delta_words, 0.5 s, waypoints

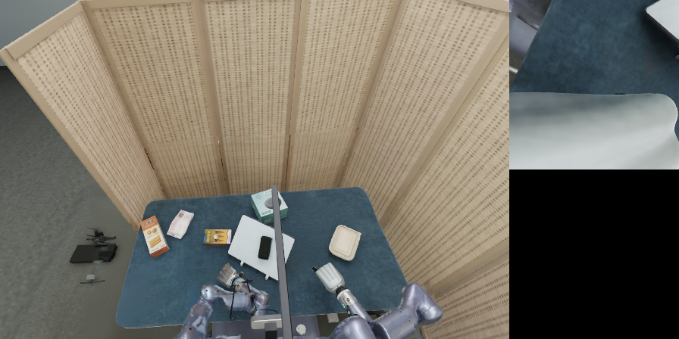R 268 1156 385, -30 95 9, -52 -24 82, 52, tips -27 91 122, -42 135 140, -45 75 100, -54 73 77, -71 74 70. L -124 1246 458, 36 78 51, -86 6 51, 37, tips -2 93 119, 15 125 148, 22 79 88, 35 79 70, 53 83 64. Camera 1276, -2 74 68, 100 3 0

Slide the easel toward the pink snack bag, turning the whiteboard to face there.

R right 1 near 1 tipaway 0 open 7t500500500i500500500 L right 29 down 15 away 39 cw 1 tipleft 1 close 1t500500500i500500500r500500500
